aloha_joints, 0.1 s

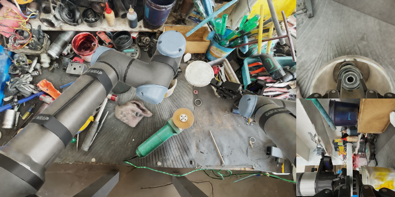R joints -98 -117 -115 -129 203 -90, 551 -267 145, 51 86 0, -1 0 -100, 13. L joints -112 -121 -87 -60 89 -44, 569 -77 81, 2 -2 -100, 36 -93 2, 32. Camera 305 -19 793, 26 1 -97, 3 -100 0
[-1.959, -2.116, -1.523, -1.048, 1.560, -0.761, 0.36, -1.710, -2.035, -2.001, -2.247, 3.541, -1.571, 0.15]

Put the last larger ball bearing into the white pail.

[-1.958, -2.114, -1.522, -1.048, 1.560, -0.760, 0.36, -1.710, -2.035, -2.001, -2.247, 3.541, -1.571, 0.00]
